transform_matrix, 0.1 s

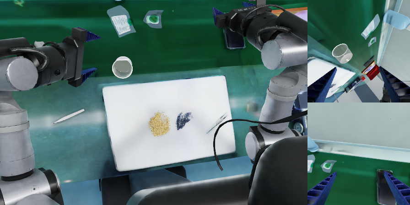R 534 -231 190, 79 11 -60, 15 -99 2, 103. L 430 186 117, 39 -62 -68, 76 -20 62, 96. Camera 167 183 852, 13 -21 -97, -12 -97 19
right matrix: 0.590 0.146 0.794 0.534 0.102 -0.989 0.107 -0.231 0.801 0.018 -0.599 0.190; gripper: 0.103
left matrix: 0.523 0.756 0.393 0.430 0.756 -0.199 -0.623 0.186 -0.393 0.623 -0.676 0.117; gripper: 0.096

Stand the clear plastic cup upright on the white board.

left matrix: 0.311 0.930 0.197 0.426 0.830 -0.165 -0.533 0.156 -0.463 0.329 -0.823 0.090; gripper: 0.095
